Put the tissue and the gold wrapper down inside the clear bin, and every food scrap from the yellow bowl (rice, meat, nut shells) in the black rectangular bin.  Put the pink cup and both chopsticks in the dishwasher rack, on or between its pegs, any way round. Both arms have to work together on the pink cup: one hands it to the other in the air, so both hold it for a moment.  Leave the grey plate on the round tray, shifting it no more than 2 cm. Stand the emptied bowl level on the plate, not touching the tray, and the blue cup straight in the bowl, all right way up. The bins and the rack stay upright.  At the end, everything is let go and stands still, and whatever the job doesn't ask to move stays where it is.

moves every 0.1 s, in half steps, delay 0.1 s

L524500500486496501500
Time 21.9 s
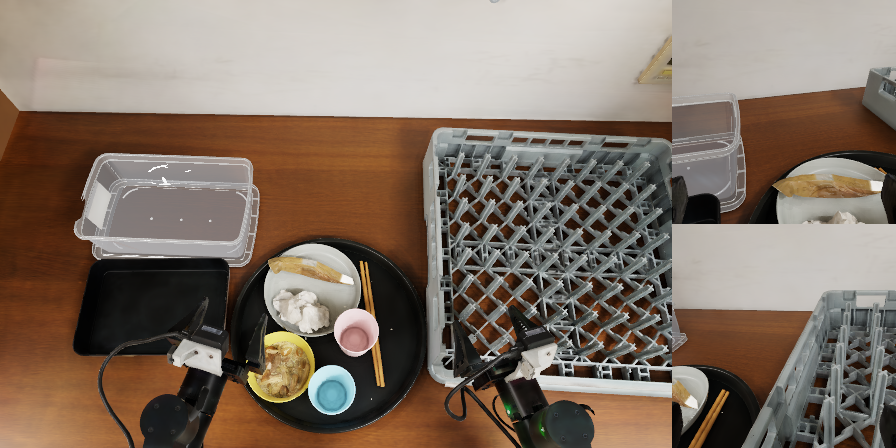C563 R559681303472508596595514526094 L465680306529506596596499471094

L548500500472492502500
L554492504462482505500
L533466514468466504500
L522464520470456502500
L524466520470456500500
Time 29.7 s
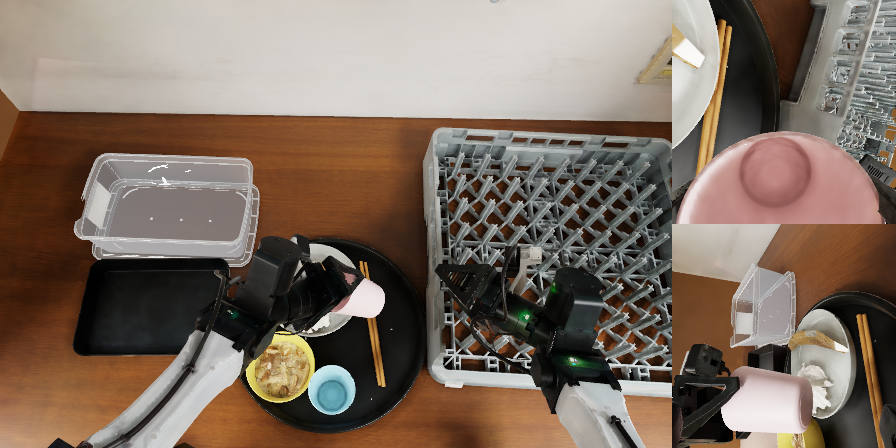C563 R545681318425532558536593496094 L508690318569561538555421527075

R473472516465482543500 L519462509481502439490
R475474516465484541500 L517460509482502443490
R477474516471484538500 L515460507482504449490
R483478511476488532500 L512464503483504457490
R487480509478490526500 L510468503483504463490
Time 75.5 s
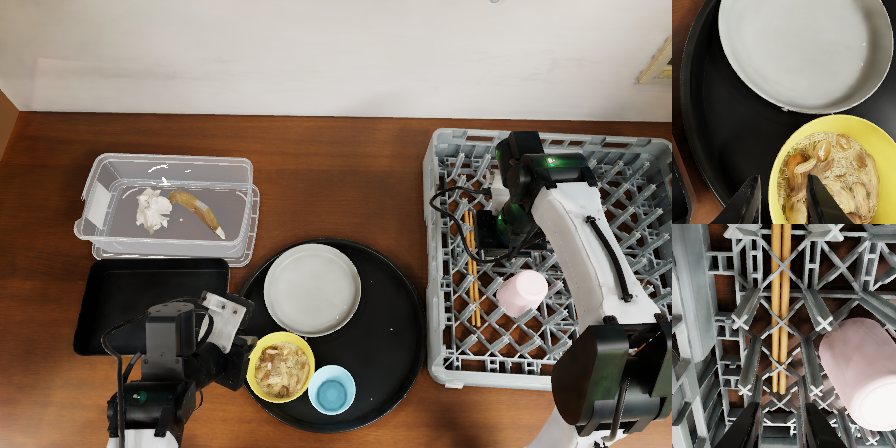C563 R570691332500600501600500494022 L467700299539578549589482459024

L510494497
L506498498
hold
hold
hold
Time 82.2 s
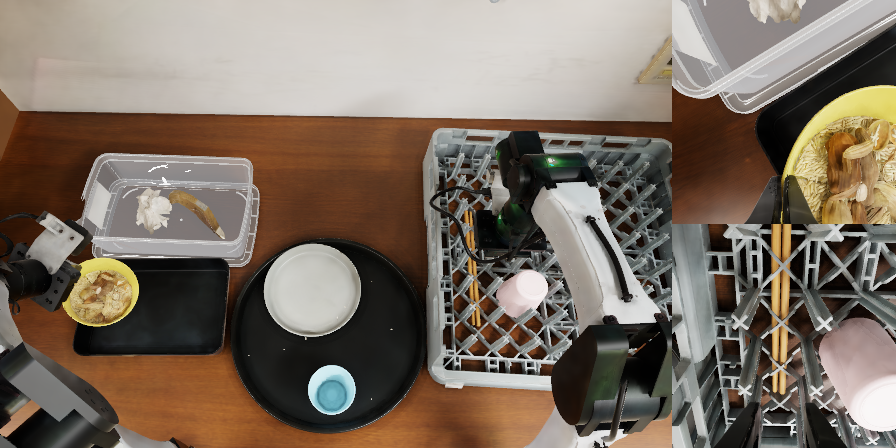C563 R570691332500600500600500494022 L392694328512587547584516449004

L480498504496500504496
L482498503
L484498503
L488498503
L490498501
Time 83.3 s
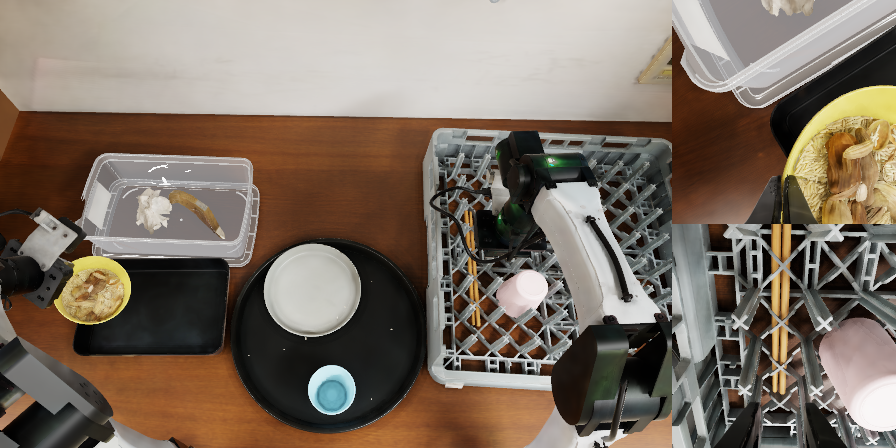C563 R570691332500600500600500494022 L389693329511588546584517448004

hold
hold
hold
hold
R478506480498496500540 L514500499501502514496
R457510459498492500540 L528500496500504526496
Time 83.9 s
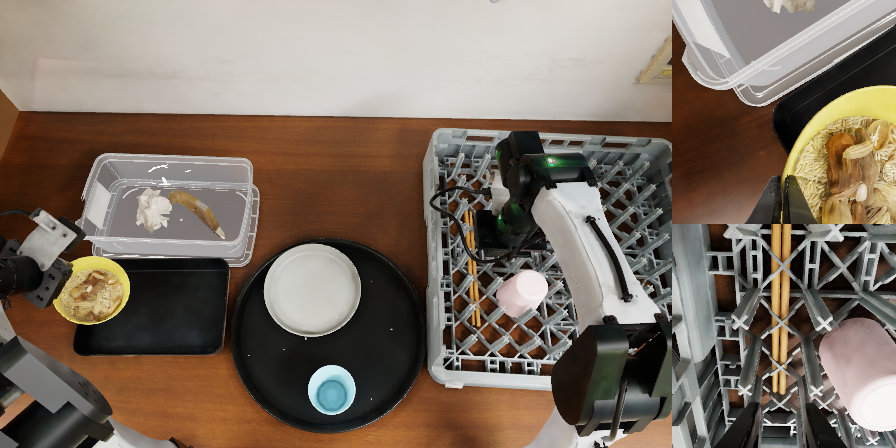C563 R570692332500600500600500494032 L388693329510588546584518448004

R452508456500492500540 L535502489498504526496
R442484456510492499534 L545496491498504532496
R441472458516492501522 L538496493501502542496
R434470453516492501507 L541502487500500546496
R434476451514492501500 L541504483496498548496
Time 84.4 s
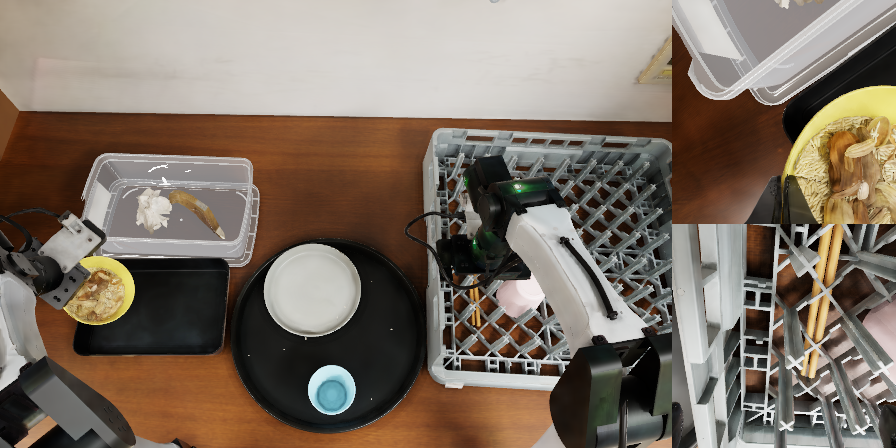C563 R559695322501600498600499501094 L392693330491587549576538447004

R436480451514494501500 L537506481496496548496
R438480453514494501500 L535506479496494550496
R440480452516494501500 L532506477496492550496
R440480452516494501500 L532506477496492552496
R440480452516496501500 L530504476498492554496
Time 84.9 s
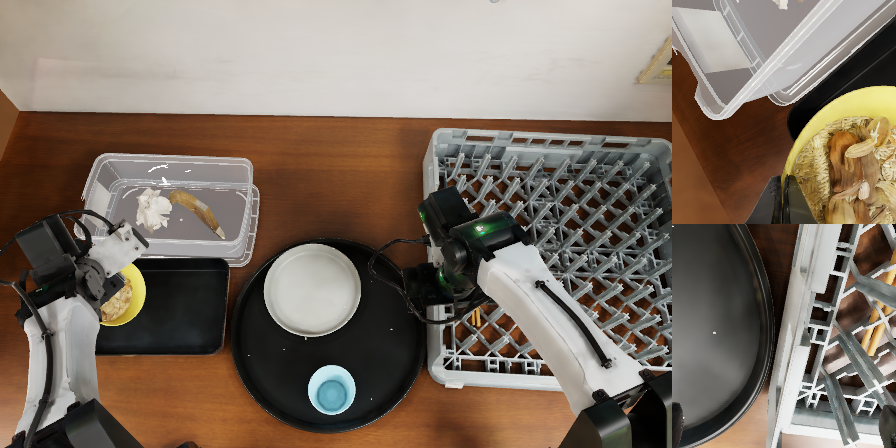C563 R545694312499600504600500510094 L400694330466579551558561446004

R442480454516496501500 L530504474496490554496
R442482454516496501500 L528504470496490554496
R444482454516496499500 L524502472496490556496
R442482454516496501500 L522508468494490559496
R442482456516498501500 L519512466490492559496
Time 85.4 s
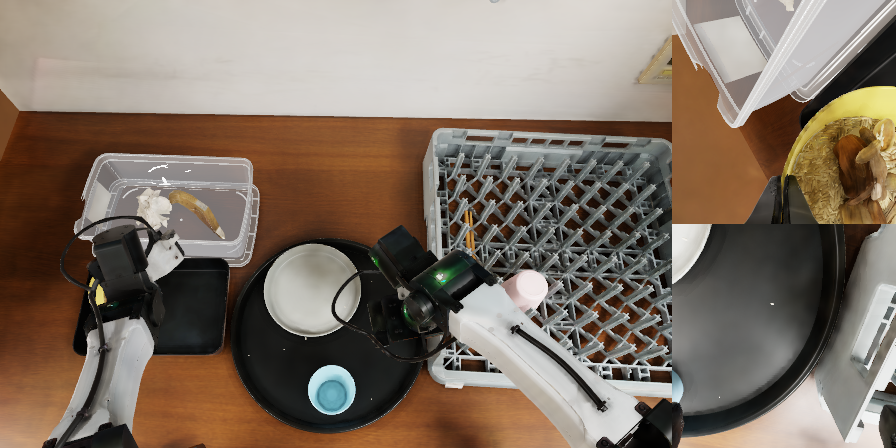C563 R531694302498600510598500518094 L408695331443562554536578448004

R439474463518498505500 L517510465490490559496
R435466467521498506500 L515510465488490559496
R457468483519502507500 L507512461487490545496
R454474481516502505500 L507512459485490545496
R446480478516500503500 L511506463490490549496
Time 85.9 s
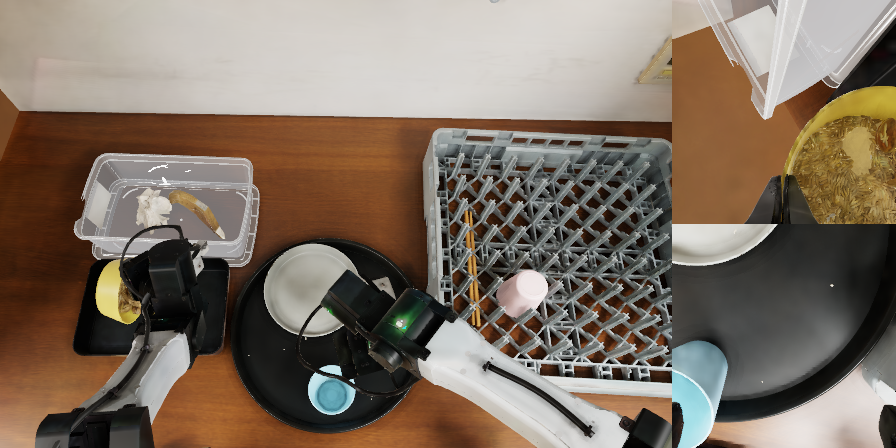C563 R519693293498599515597499524094 L412694331426539555510587451004

R431478465518494505500 L519510466486492549496
R425478464519494507500 L517518461480492548496
R429476467519496507500 L513516459479492546496
R438490475517500507500 L507518461476492532496
R446506480517502507500 L503522462473492520496
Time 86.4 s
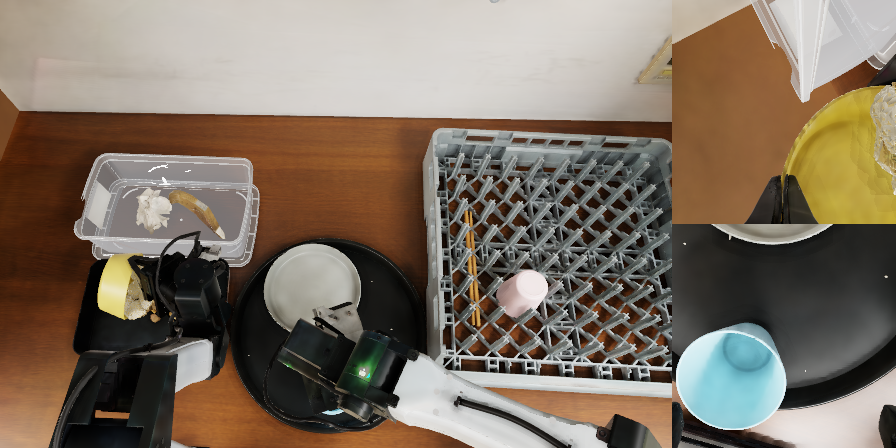C563 R507693283495598521595498531094 L416692331418516555488589456004

R463508491514504505500 L498506474485492511496
R480508498510504503500 L499498484494494506496
R494506504508504499500 L497468486500494500496
R498504504508502499500 L495440488504496494496
R500504502506500500500 L495424492513496491497
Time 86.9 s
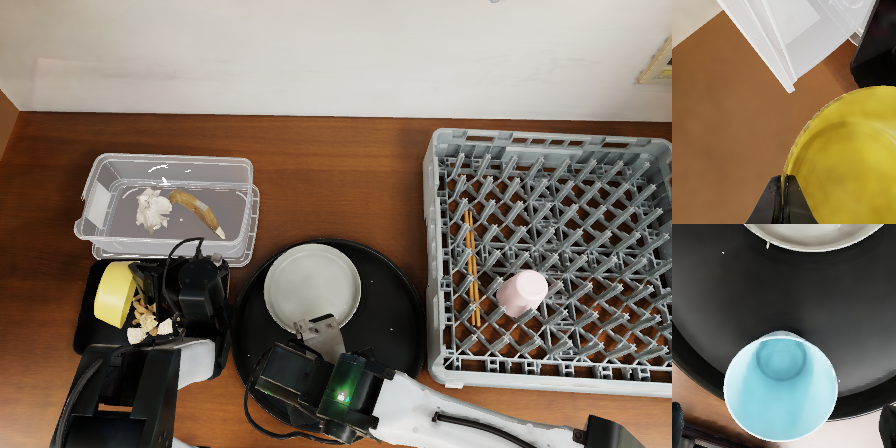C563 R500695281492596525595500530094 L415693329416518551484581444004

R500500500506500500500 L520432502522498476496
L544466505515500463497
L559474506520498450496
L569466517534496443496
L570476519536492441496
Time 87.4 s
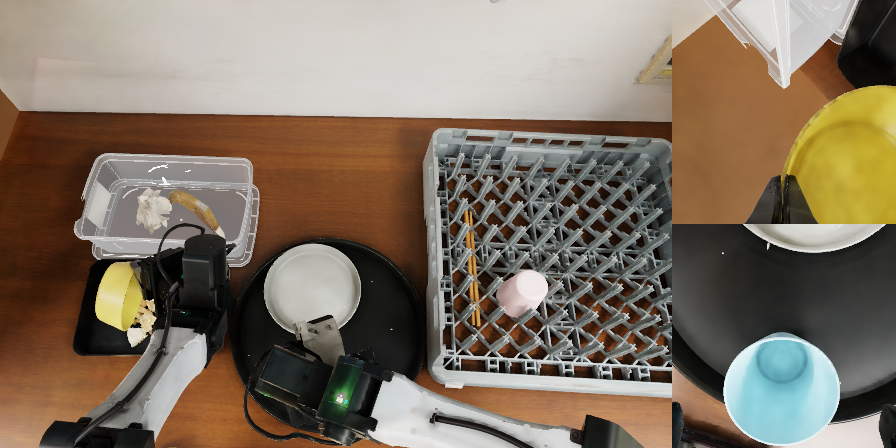C563 R500695281492596526595499530094 L420687327420536547497576436004

L572490521529490440496
L574496518525490440497
L576500520521492440496
L578502518518492440496
L577502516514494441496
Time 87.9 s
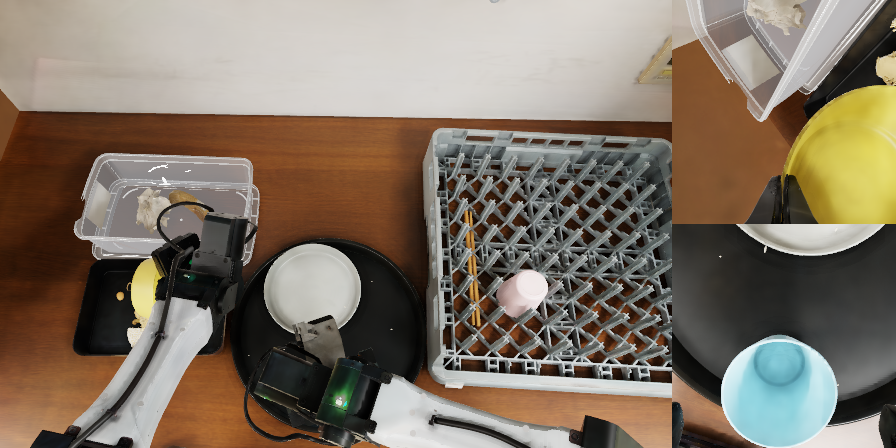C563 R500695281493596528595498530094 L432685329434559546526576440004

L579504516510494441496
L579506514508496441496
L577506512506496441496
L575506510504496442496
L577506510502496442496
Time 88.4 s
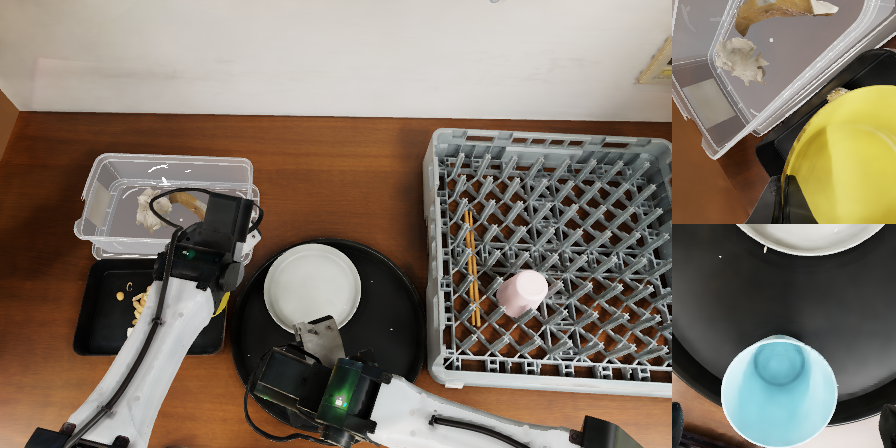C563 R500695281493596528595498530094 L444685332456578545553563443004

L579506508502496442496
L579508506500498442496
L579510506498498442496
L578524498494498442496
L573538490490498443496
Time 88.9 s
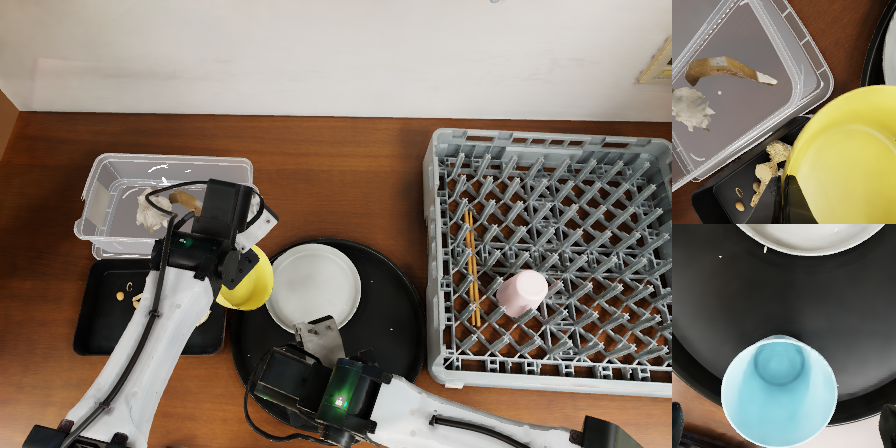C563 R500695281493596528595498530094 L457686333485588544572541444004

L571540491492496442496
L569542491492498442496
L571548485488498443496
L569550483486498443496
L567548483486498445496
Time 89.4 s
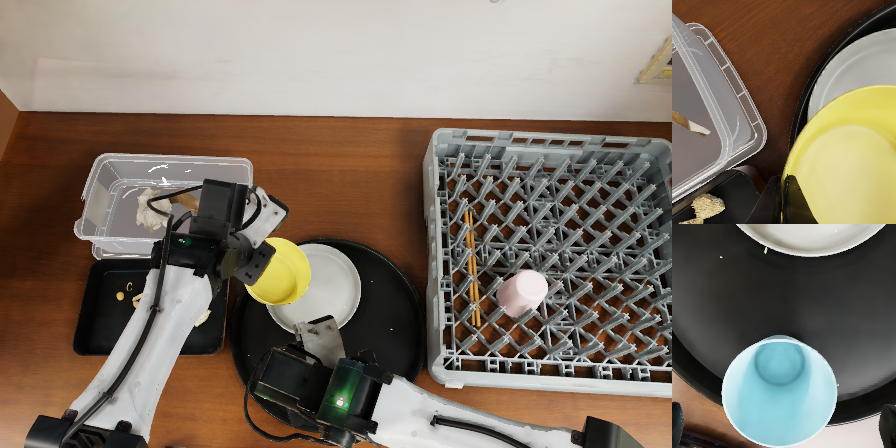C563 R500695281492596528595499530094 L470689335515589544582514445004

L559546479486500451496
L550542478487500457496
L536536477488500469496
L527536480490500479496
L521536484493500485496
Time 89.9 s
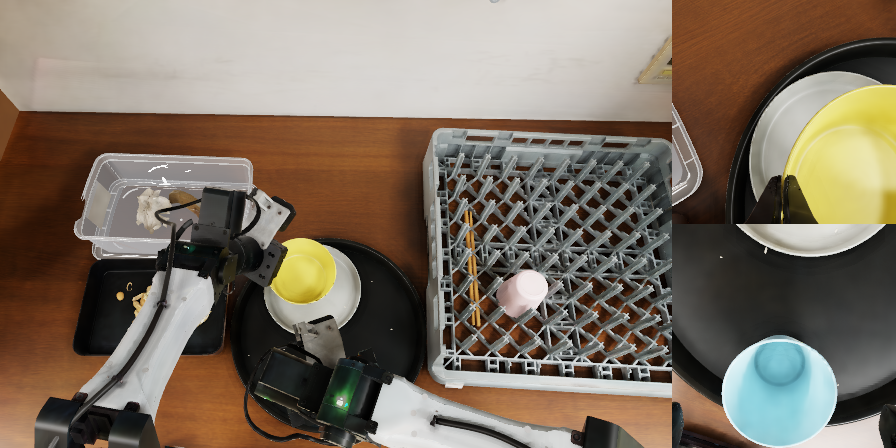C563 R500695281492596528595499530094 L478694336536583542583491445004

L517538487493500486496
L513538485491500489496
L511536483493500490496
L511536485493500490496
L511534483493500492496
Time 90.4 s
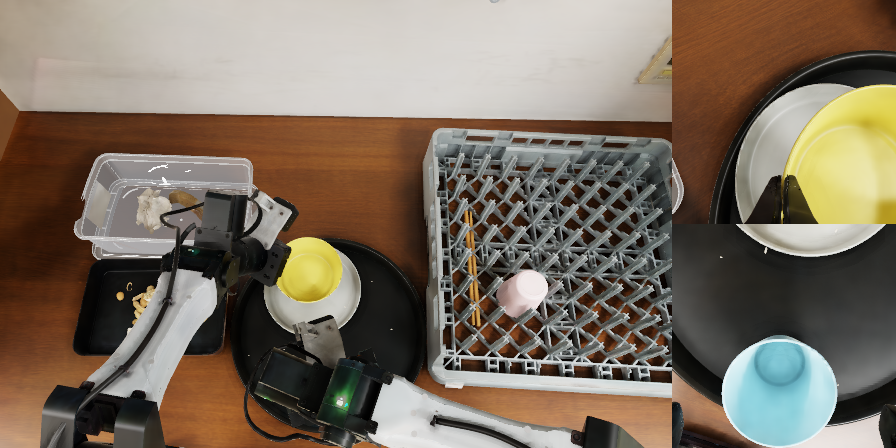C563 R500695281492596528595499530094 L481696337541580543583487445004

L509532483493500492496
L507528481494500494496
L506526479492502495496
L504526480492502497496
L504524480492500497497
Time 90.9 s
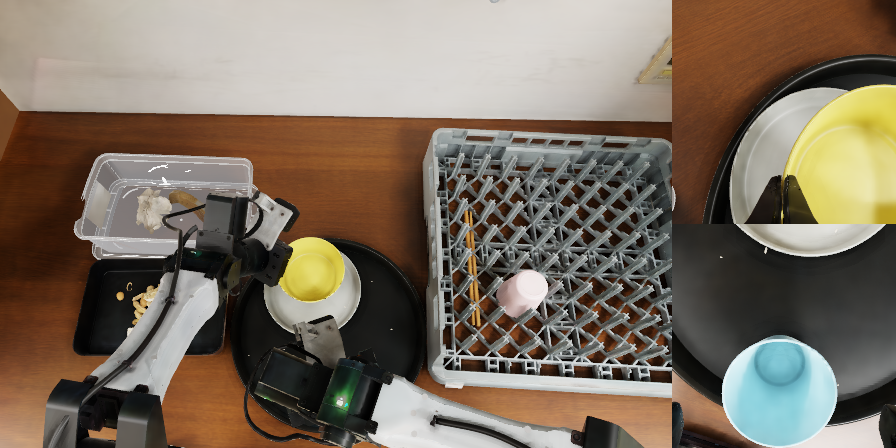C563 R500695281492596528595499530094 L481698338543579543582485445004

L503522482494500496496
L503516486
L503508492
L502502496
hold
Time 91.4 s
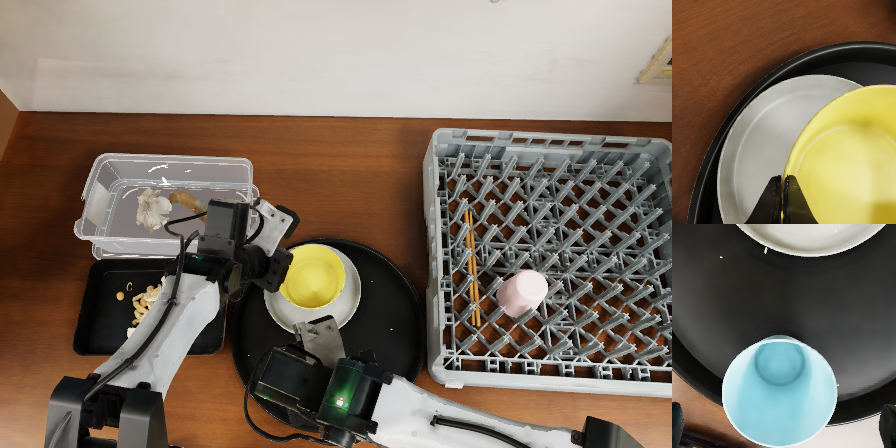C563 R500695281492596528595499530094 L482701335544580541582482446004

hold
hold
hold
R500530496 L498522504500500498496
R499558492500498500500 L496548506498500496497
R505578492 L494568500494500496496
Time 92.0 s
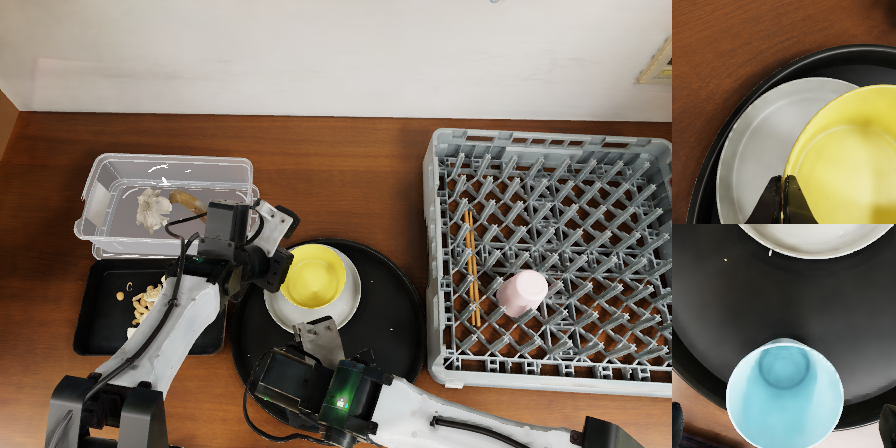C563 R499697281490595529595500530094 L482702336545578542582482446004

R508582493498498494500 L495578492490500499496
R508570497497500492500 L499562492494502498496
R510564497497500490500 L500548496
R508546497497500490500 L498528496
R508530497497500492500 L498518496
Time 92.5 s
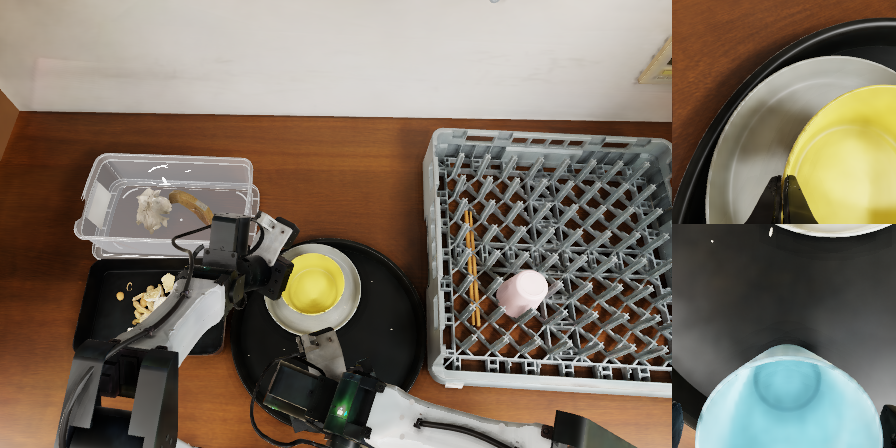C563 R500708280489595529595501531094 L482713336547579541582479446004

R506522500497500492500 L500508498
R504520500498500494500 L500508498
R504518500498500494500 L500508498498502502516
R504518500498500494500 L498508498498502502516
R506516500498500494500 L498508498498502502512
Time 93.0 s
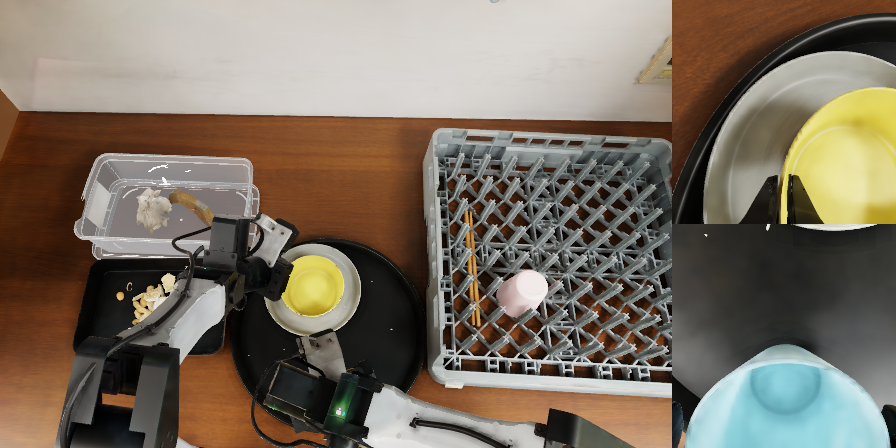C563 R500710280490595529595501531094 L481714336547579540582479447013

R504510500 L498506500
R502504500
hold
R502502500500500498473
R502500502500500500473
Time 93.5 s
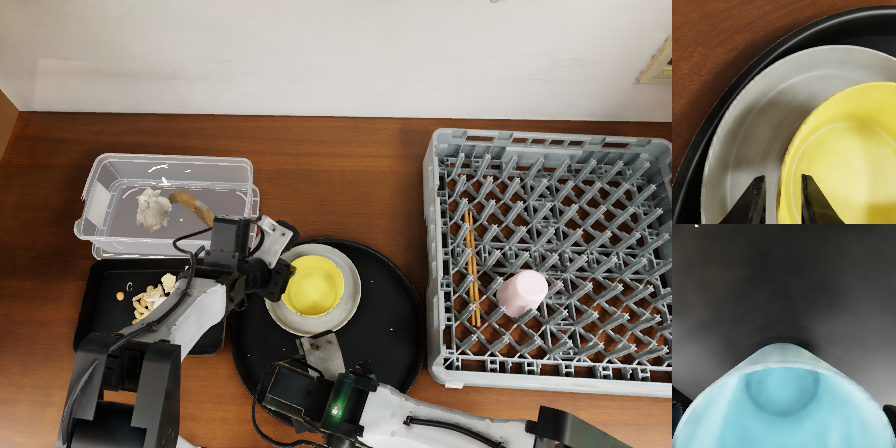C563 R500712280492596528595499531087 L481715336547579539581479446019

R500500502500500500486
R500500500500500500493
R502500500500500500493
R500500502500500500493 L500496504
R500500500 L501468512506498500500
L504438522512498499500
L504430530516498499500
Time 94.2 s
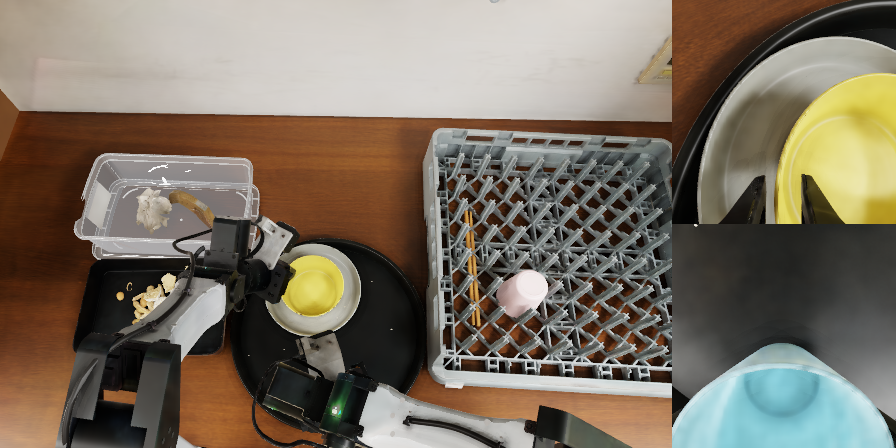C563 R500712280492596528595499531075 L481715335546580537581478446019

L502408528518498499500
L499402516512498499500
R492468505502500506490 L489394513512498499500
R483436507505500510490 L479388516514498499500
R481408517505502512490 L467394513514500499500
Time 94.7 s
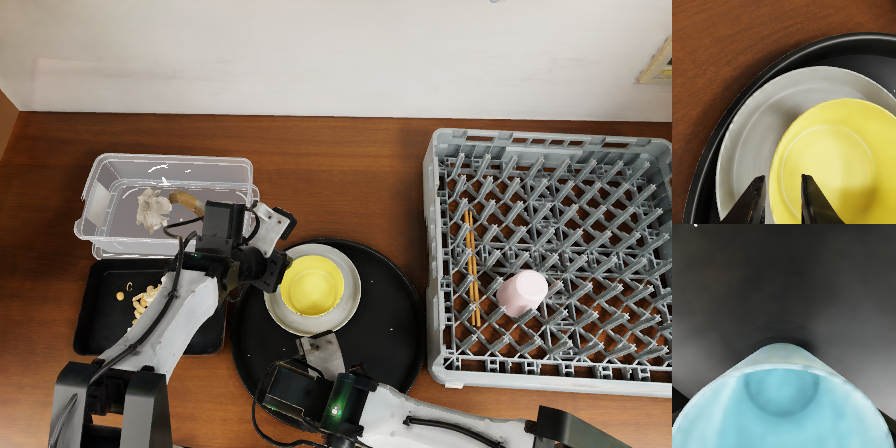C563 R501711280493596527595498531075 L480702336546580538582479447019

R476386528507504515490 L462402507514502499500
R472394548507502515490 L452418504514504499540
R475414564505502512490 L444430500514504499540
R478430578505500508490 L436450497512506497540
R476446584504498504490 L433464495510508497536
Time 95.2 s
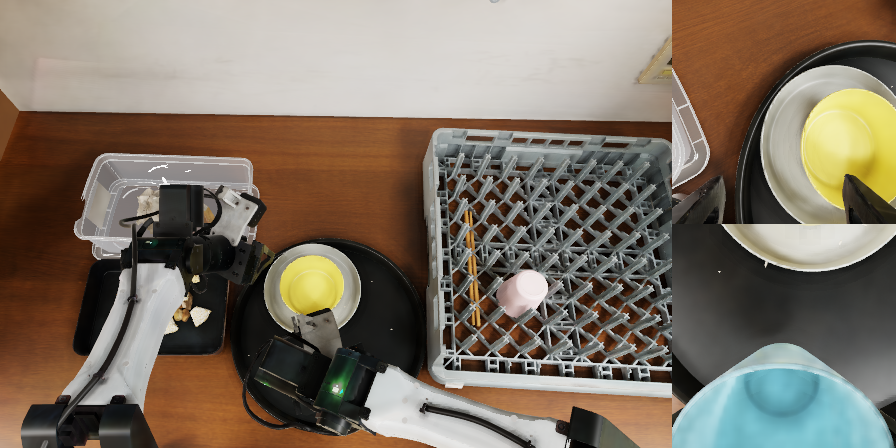C563 R499697286492596528596500529074 L468691335544581539584478450064

R479458586504496504490 L433470493510508499524
R479460588502494504490 L435474495510510499507
R479462588502494504490 L446482496510510499500
R477464590504494504490 L454488500510510499500
R479468588504494504490 L470490500510510499500
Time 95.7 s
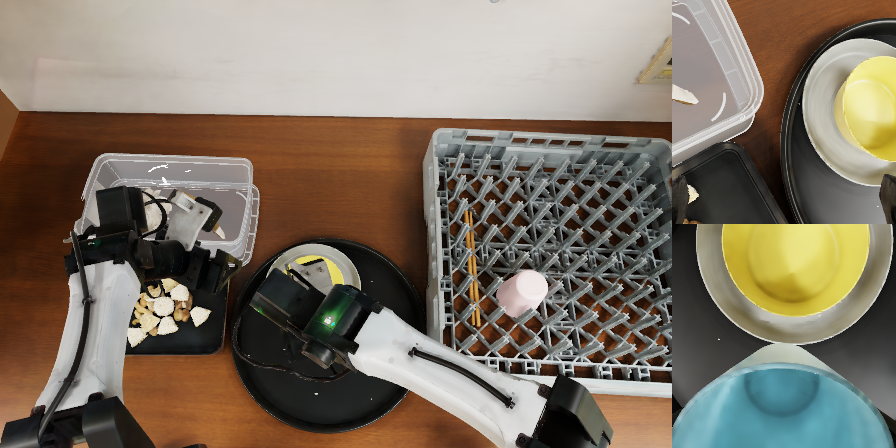C563 R496691303492596528596500528074 L453690332545581538584477450093

R480468586502496502490 L480488504508508499500
R485472561 L492486507508508499500
R484474555504496504490 L497486508508506497500
R486476549502496504490 L498486506506504498500
R486478553502496504490 L498486506506502498500
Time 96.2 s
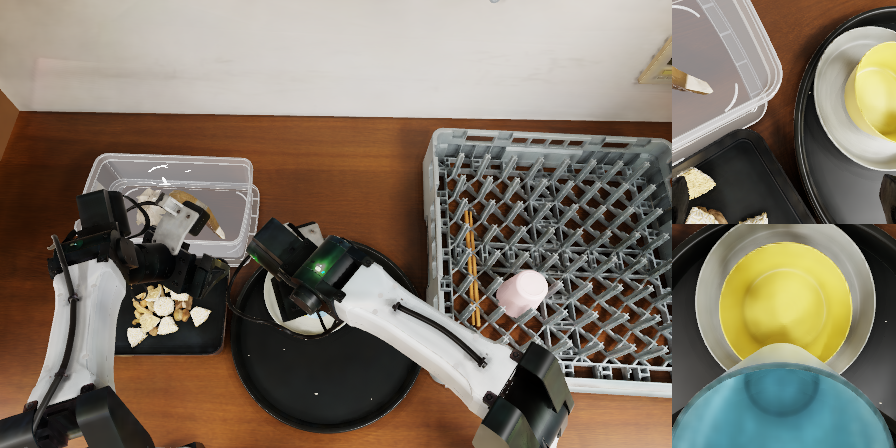C563 R494689317493596528596499529074 L448690331546580538582478448093

R491482543 L498486506506502498500
R490490533 L501486508506502498500
R490494525 L503486508
R492496523502498502490 L503486508
R492496525 L503486508
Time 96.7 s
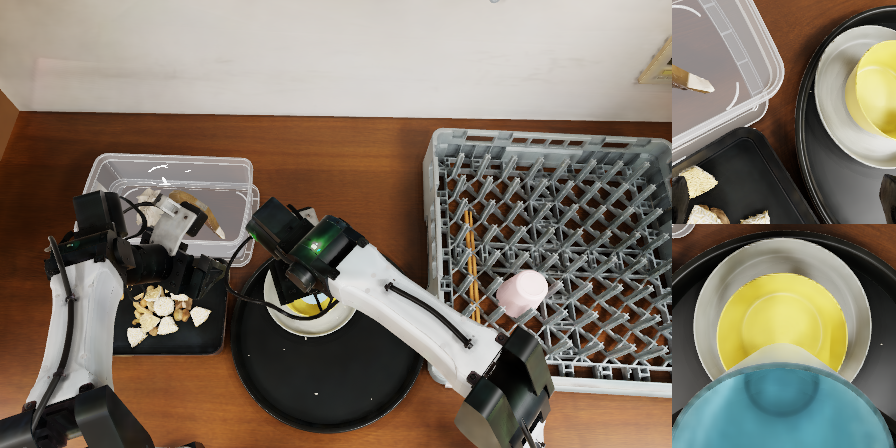C563 R493690322493596527595499531074 L448690331546580538582478447093

R492494525 L502490506
R492494525 L502494504
R492490523502500504490
R490488523
R490488521
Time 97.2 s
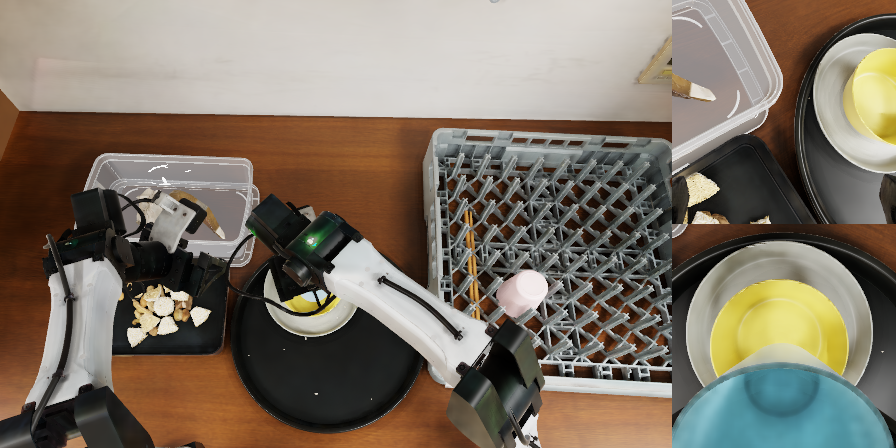C563 R492692324494596526595498531074 L448688332547579539581478446093

R493488517
R495486514
R495484512
R495484512
R497486510
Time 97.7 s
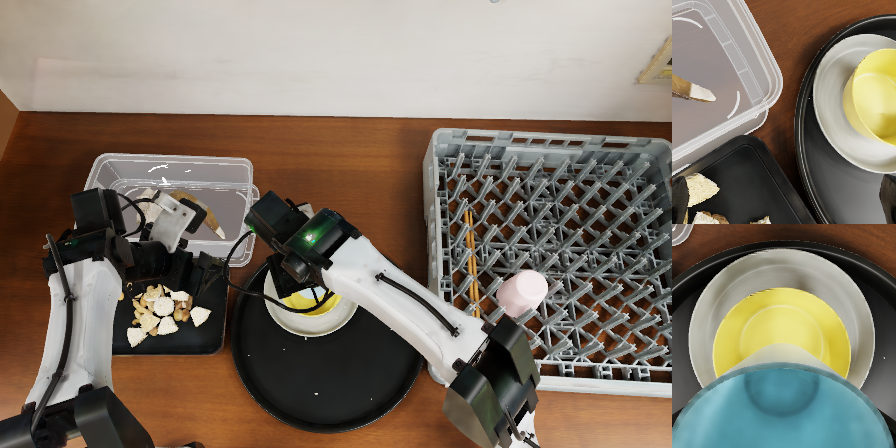C563 R491692326493596527595498531074 L448688332547579539581478446093

R498494506
hold
hold
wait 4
R508522493
R513546487
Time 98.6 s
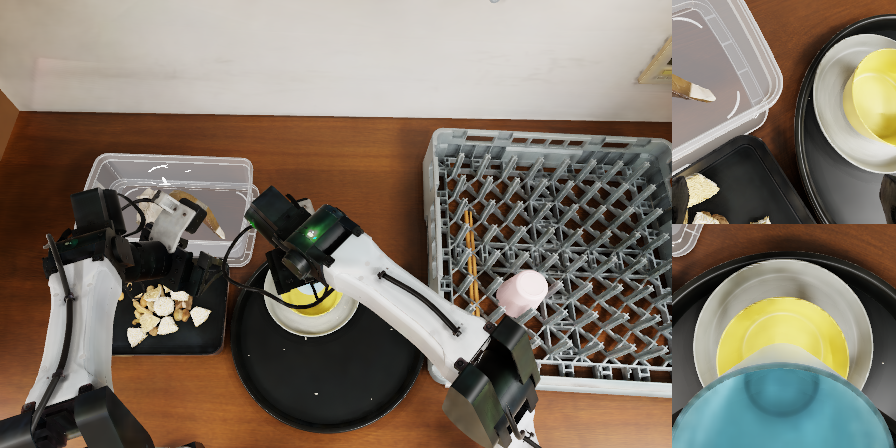C563 R491691327492596528595499531074 L448688332547579539581478446093

R519574483496500496490
R519572483496500494490
R511544489
R509544491
R511552491
